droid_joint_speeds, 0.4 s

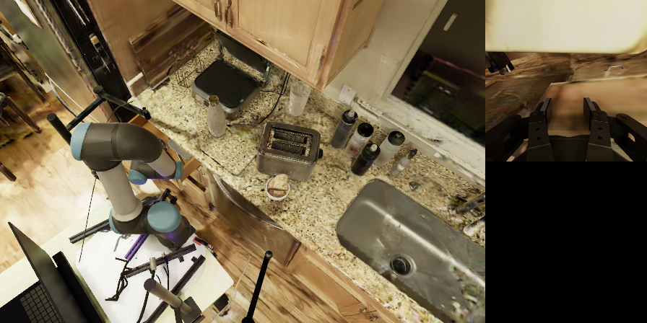R joints -140 -74 151 -166 -101 -133, 176 260 -65, 11 -16 -98, 14 98 -15, 39. Camera -110 -497 1435, 35 30 -89, 65 -76 0

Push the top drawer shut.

[0.03, 0.19, -0.09, -0.08, -0.18, 0.11, 0.34]
